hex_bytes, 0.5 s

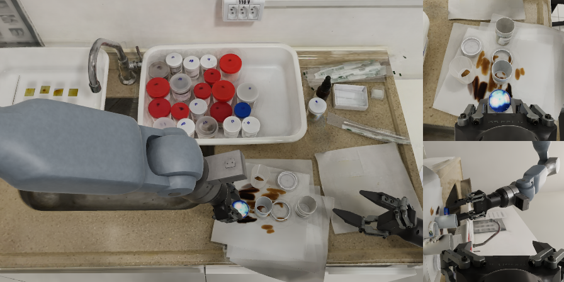R 247 689 207, -92 -15 36, 17 -99 3, 102. L 59 803 226, 40 92 2, 9 -2 -100, 39. Camera 836, 0 90 43, 100 0 0

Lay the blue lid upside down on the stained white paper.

7FF8027FD8008008000027D07F488F8287C88007AB
